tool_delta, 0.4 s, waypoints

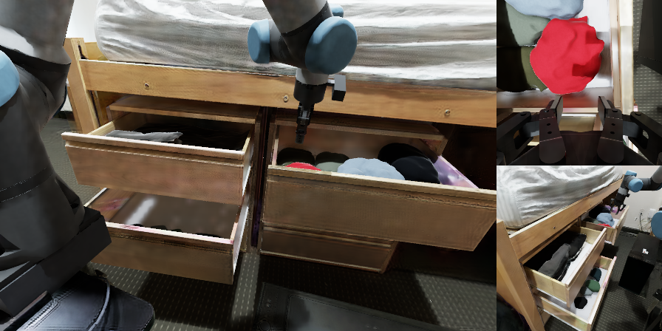R 159 249 641, 3 97 23, -26 23 -94, 43. Camera -128, 2 49 87, 100 -4 0

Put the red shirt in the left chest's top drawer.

R496448475493502510487
